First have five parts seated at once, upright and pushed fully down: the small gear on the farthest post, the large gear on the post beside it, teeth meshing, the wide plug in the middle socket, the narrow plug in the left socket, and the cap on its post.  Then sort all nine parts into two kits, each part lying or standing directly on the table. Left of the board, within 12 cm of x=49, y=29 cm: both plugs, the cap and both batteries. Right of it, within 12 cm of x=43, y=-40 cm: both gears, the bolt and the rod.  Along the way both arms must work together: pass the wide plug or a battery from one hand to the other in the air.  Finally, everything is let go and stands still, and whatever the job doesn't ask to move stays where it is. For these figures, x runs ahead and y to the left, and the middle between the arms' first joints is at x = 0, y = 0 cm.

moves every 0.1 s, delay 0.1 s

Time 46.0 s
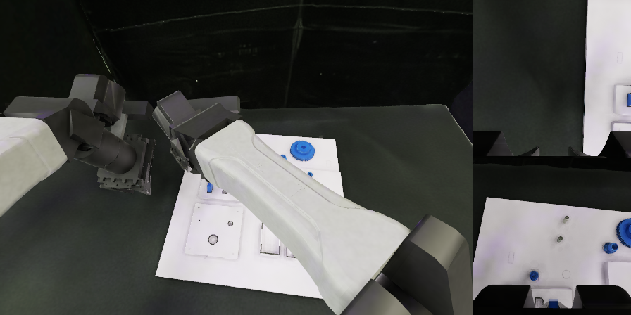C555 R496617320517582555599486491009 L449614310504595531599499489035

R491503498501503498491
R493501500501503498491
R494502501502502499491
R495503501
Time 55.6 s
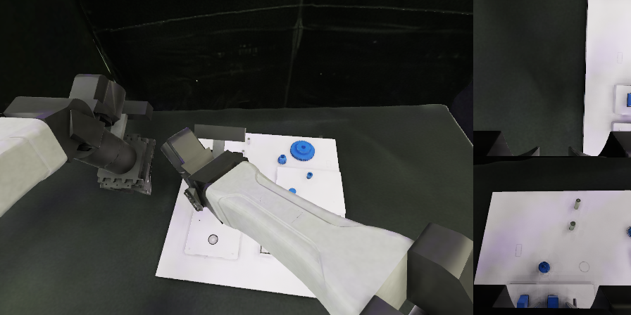C555 R493627317507578562599501487030 L449614310504595531599499489035

R499469503
R499464503
R503458504503499500500
R507453504503498500500
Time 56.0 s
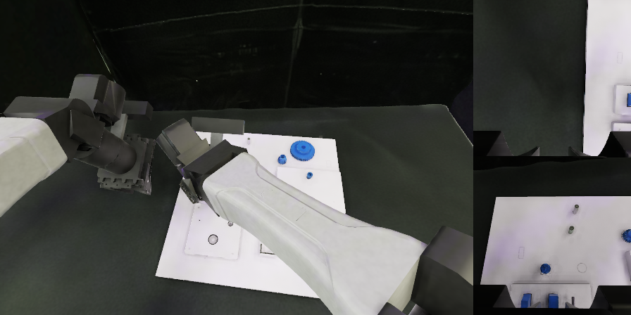C555 R492622318508578562599501487030 L449614310504595531599499489035

R520459508503494500500
R531463513504490500500
R539472518505487501500
R541484520505484501500
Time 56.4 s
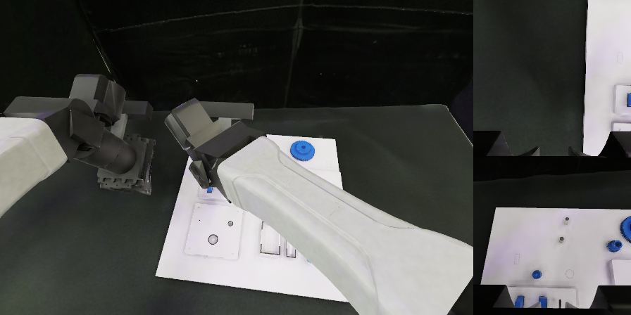C555 R499615319507578562599500489030 L449614310504595531599499489035

R535492522506482501500
R518492518506483502500
R515488519508482503500
R517484522509481503500
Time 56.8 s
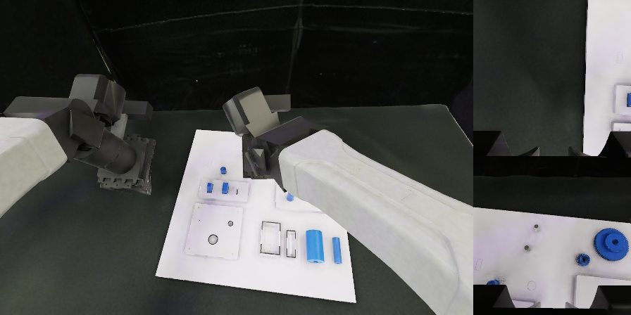C555 R515618323502580560600498499030 L449614310504595531599499489035

R522484523510481503500
R526484525510483503500
R522485522510484502500
R514484518509485502500
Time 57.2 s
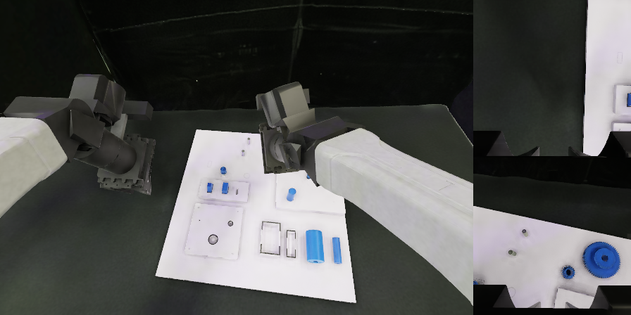C555 R523619327494579561599500510030 L449614310504595531599499489035

R507485514509486502500
R503485512509488502500
R503487510508490501500
R502486509508492501500
